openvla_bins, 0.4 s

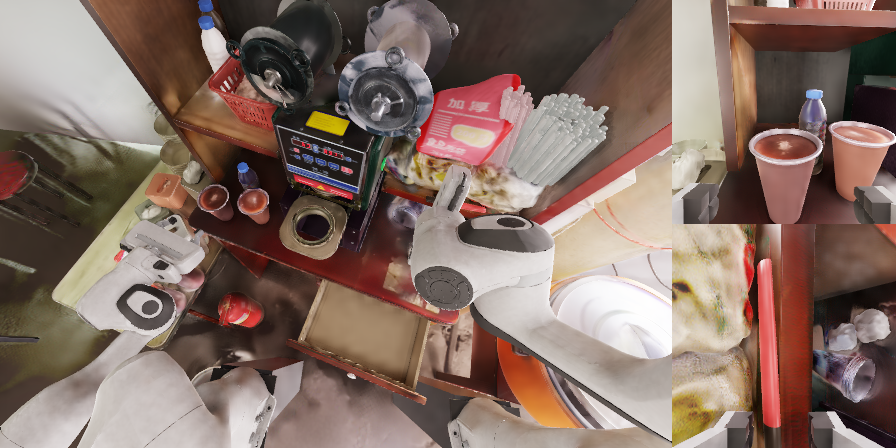R 223 -41 585, 30 -44 84, -20 84 51, 30. L -418 8 749, 41 -69 59, 91 38 -18, 77. Camera 991, 0 -42 -91

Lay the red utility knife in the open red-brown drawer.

128 128 128 128 128 128 98 128 128 128 128 128 128 255
